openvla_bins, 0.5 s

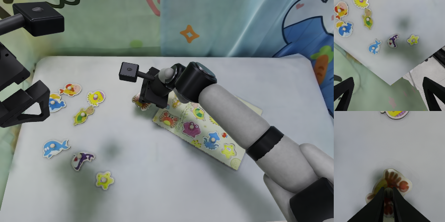R -72 -36 598, -57 31 76, 12 -88 45, 11. L -220 -22 310, -3 39 92, 75 62 -23, 89. Camera 607, 6 -38 -93

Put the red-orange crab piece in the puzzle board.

173 160 122 121 117 105 0 128 128 128 128 128 128 253
